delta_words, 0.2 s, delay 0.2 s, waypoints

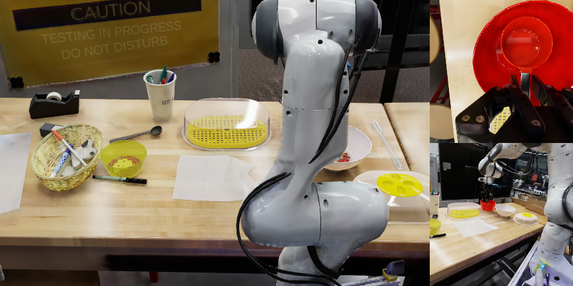R 228 848 1347, -12 99 -3, 7 -2 -100, 27. Camera 917, 0 59 81, 100 0 0

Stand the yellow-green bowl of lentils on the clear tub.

R left 7 up 8 near 1 tipaway 1 ccw 1 tipleft 1 close 1
